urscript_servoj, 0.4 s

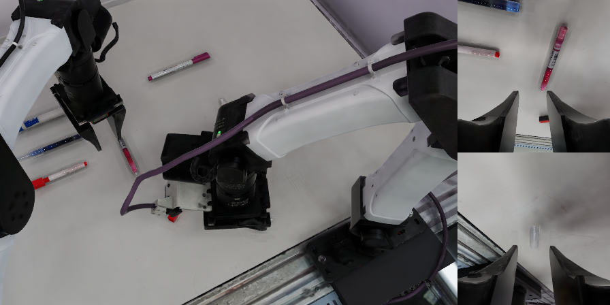R joints 54 85 44 -50 -1 -13, 116 -159 38, -1 -1 -100, 92 -39 -1, 38. L joints -38 146 139 -84 -5 -47, 361 17 69, 4 8 -100, 18 -98 -7, 33. Camera -110 6 718, 45 -23 -86, -46 -89 0
servoj([0.9403, 1.4861, 0.7749, -0.8769, -0.0090, -0.2224]) # right
rq_move(143) # right
servoj([-0.6561, 2.5455, 2.4177, -1.4660, -0.0924, -0.8280]) # left
rq_move(157) # left

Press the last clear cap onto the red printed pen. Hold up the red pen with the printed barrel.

rq_move(142) # right
servoj([-0.6782, 2.6058, 2.4241, -1.4078, -0.0136, -0.7034]) # left
rq_move(158) # left
